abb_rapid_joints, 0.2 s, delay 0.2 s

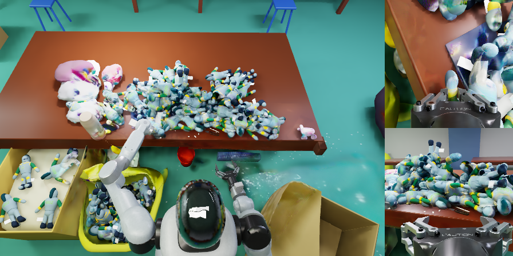R joints -98 75 32 128 13 -13 -4, 408 -189 436, 94 19 -29, 19 -98 -2, 101. L joints -3 -59 41 -51 -139 -2 -58, 715 329 303, 42 17 -89, 84 -45 31, 20. Camera -81 33 1673, 51 -3 -86, -4 -100 1
T_ROB_R: MoveAbsJ [-98.4,75.1,31.7,128.2,12.6,-13.2,-4.4], vmax, fine, tool0;
T_ROB_R: g_MoveTo 101.0;
T_ROB_L: MoveAbsJ [-2.9,-58.7,40.6,-51.2,-139.2,-1.6,-58.0], vmax, fine, tool0;
T_ROB_L: g_MoveTo 19.6;

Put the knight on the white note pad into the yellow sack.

T_ROB_L: MoveAbsJ [-3.3,-57.8,40.5,-52.8,-139.4,-1.7,-59.1], vmax, fine, tool0;
T_ROB_L: g_MoveTo 0.0;
